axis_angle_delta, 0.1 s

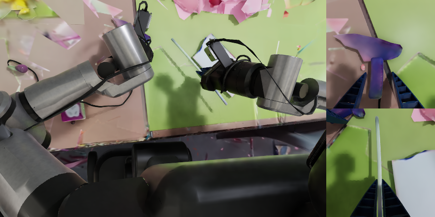R 317 -84 58, 34 29 -89, 64 -76 0, 7. L 392 130 14, 42 -12 -90, -26 -97 0, 52. Camera 135 204 721, 9 -23 -97, -3 -97 23

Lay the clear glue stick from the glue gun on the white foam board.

right position: 0.5 -1.4 -0.1; rotation: 0.52 -0.62 0.59 0.8; gripper: 0.0
left position: -0.1 0.1 0.0; rotation: -0.07 0.92 -0.37 0.1; gripper: 5.2
